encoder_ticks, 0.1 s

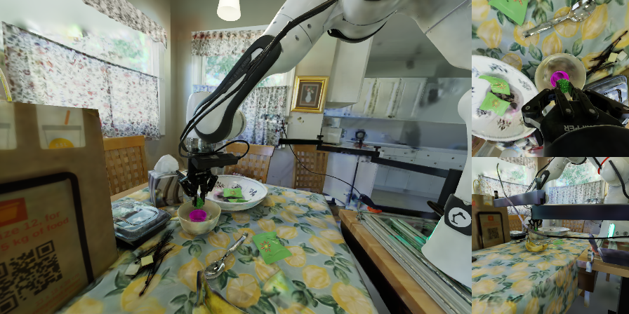R joints -15 41 3 -104 -3 145 30, 631 -138 97, 0 0 -100, 65 76 0, 25. Camera 439 352 370, 15 -97 -21, -98 -17 8
1873,2512,2083,865,2015,3695,2387,25

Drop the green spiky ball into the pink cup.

1873,2512,2083,865,2012,3695,2388,0
